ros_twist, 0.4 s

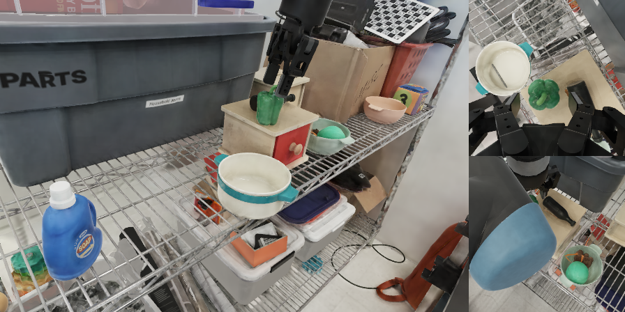R 706 -46 187, 10 18 -98, 88 -48 0, 62. Camera 360 371 346, 62 -60 -51, -65 -75 9

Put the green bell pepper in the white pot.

twist: {linear: {x: 0.000, y: -0.001, z: -0.028}, angular: {x: 0.00, y: 0.00, z: 0.00}}
gripper: {position: 0.062}
